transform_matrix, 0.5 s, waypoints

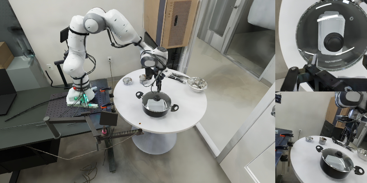R 569 -143 234, 0 -1 -100, 23 97 -1, 82. Camera 214 -983 1022, 17 72 -67, 97 -22 0
matrix: -0.972 0.234 0.001 0.569 0.234 0.972 -0.008 -0.143 -0.003 -0.007 -1.000 0.234; gripper: 0.082

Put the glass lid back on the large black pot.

matrix: -0.970 0.241 -0.006 0.571 0.241 0.970 0.004 -0.144 0.006 0.003 -1.000 0.234
